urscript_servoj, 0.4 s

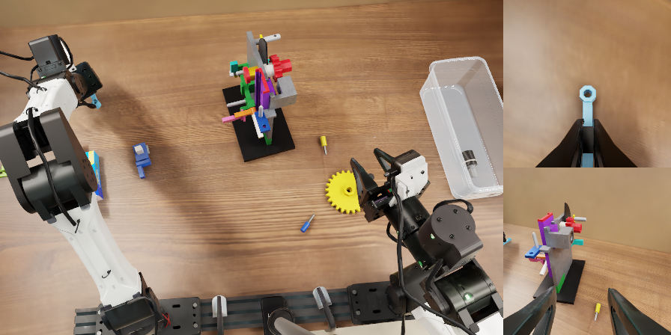R joints 20 8 18 -17 0 0, 216 -166 240, 93 35 -14, 36 -93 0, 43. L joints 17 128 91 -14 2 -11, 539 410 52, 60 14 -79, 42 -89 16, 9. Camera -41 47 891, 37 -2 -93, -8 -100 -1
servoj([0.3571, 0.1369, 0.3065, -0.3019, -0.0036, -0.0085]) # right
rq_move(139) # right
servoj([0.3014, 2.2396, 1.5831, -0.2479, 0.0389, -0.1989]) # left
rq_move(230) # left

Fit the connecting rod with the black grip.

rq_move(137) # right
servoj([0.2389, 2.1871, 1.6304, -0.4096, 0.1952, -0.5250]) # left
rq_move(255) # left
